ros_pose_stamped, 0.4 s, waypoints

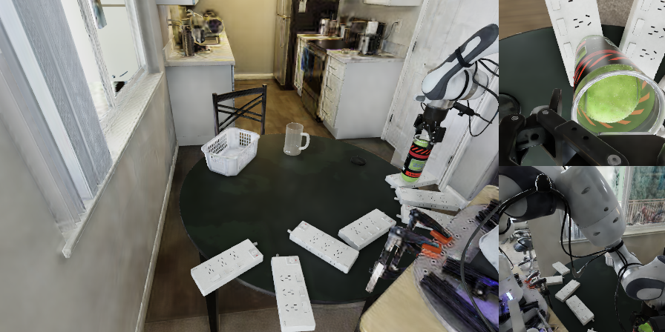R 398 -503 211, 0 1 -100, -82 58 0, 87. Camera 56 644 738, 66 -51 -55, -60 -80 1
pose: {position: {x: 0.3978, y: -0.5029, z: 0.2106}, orientation: {x: -0.459, y: 0.889, z: 0.003, w: 0.001}}
gripper: {position: 0.0870}

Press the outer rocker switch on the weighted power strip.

pose: {position: {x: 0.3578, y: -0.5674, z: 0.2077}, orientation: {x: -0.458, y: 0.886, z: -0.013, w: 0.075}}
gripper: {position: 0.0876}
